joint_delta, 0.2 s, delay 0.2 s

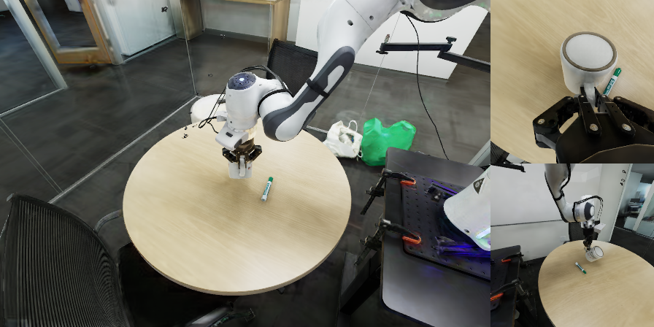R joints -23 52 26 -99 -50 142 -86, 666 -2 143, 9 -14 -99, -87 -49 -1, 18. Camera 404 554 741, 29 -66 -70, -92 -40 -1

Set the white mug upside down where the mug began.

R529533498561509465505482
